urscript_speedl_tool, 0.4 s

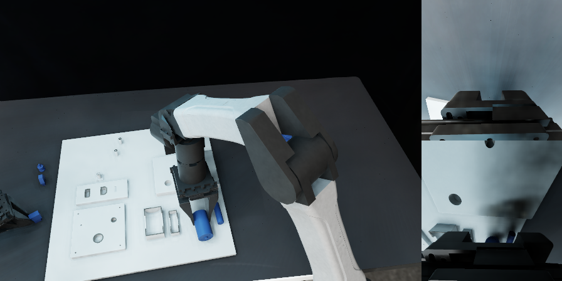R -21 679 361, 5 98 -19, 97 0 25, 29. L -394 685 361, 16 98 10, -54 0 84, 9. Camera 707, 0 76 65, 100 0 0

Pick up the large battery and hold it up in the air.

speedl(in_tool([-0.007, 0.000, -0.044, 0.00, 0.01, 0.00]), a=5) # right
rq_move(255) # right
speedl(in_tool([0.000, 0.000, 0.000, 0.00, 0.00, 0.00]), a=5) # left
rq_move(88) # left
